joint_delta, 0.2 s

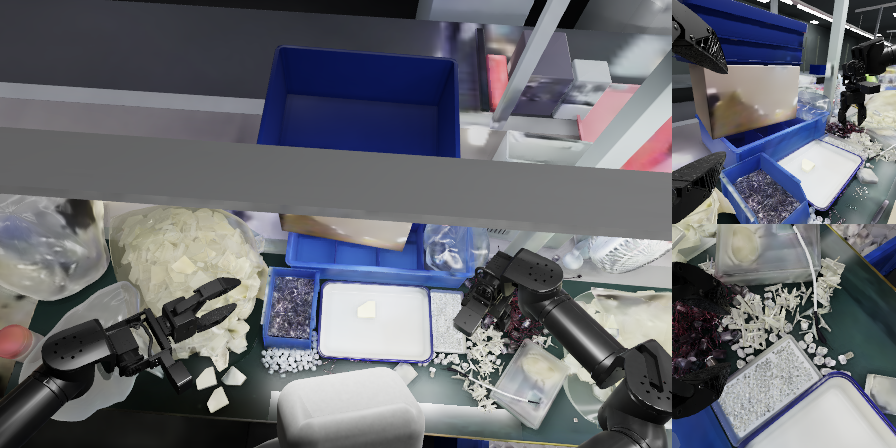R joints -67 -58 85 -88 22 -21 81, 410 -349 80, -11 -15 -98, 58 79 -19, 60. L joints 85 74 59 -124 -27 -25 7, 375 225 279, 58 -74 -32, -25 22 -94, 92. Camera 72 14 1265, 44 2 -90, 7 -100 1

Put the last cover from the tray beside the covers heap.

R488537512489501466512501
